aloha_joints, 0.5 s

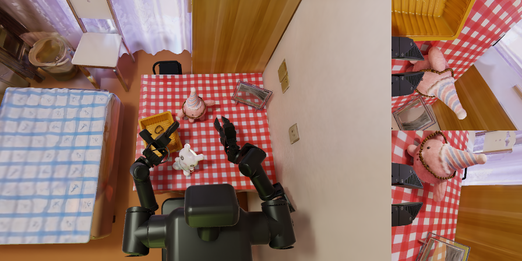R joints -3 -22 16 -134 -44 58 -36, 515 -124 156, 86 15 -48, 18 -98 2, 25. L joints 3 1 14 -120 72 59 23, 514 124 127, 78 -46 -42, 3 -64 77, 20. Camera 71 36 1221, 34 -2 -94, -6 -100 0
[0.047, 0.018, 0.248, -2.101, 1.257, 1.030, 0.398, 0.19, -0.049, -0.391, 0.277, -2.338, -0.771, 1.004, -0.627, 0.23]

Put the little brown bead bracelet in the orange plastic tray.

[0.026, 0.054, 0.109, -1.972, 1.328, 0.821, 0.418, 0.19, 0.005, -0.405, 0.167, -2.362, -0.806, 0.995, -0.636, 0.26]
